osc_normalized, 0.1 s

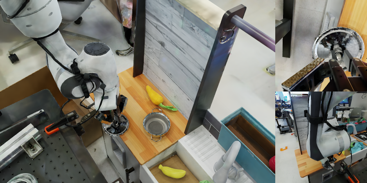R 481 137 27, 4 -10 -99, 97 26 1, 16. Camera 260 -361 884, 33 52 -78, 84 -54 0

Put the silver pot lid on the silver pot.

[0.073, -0.063, 0.050, 0.000, 0.000, 0.000, 1.00]
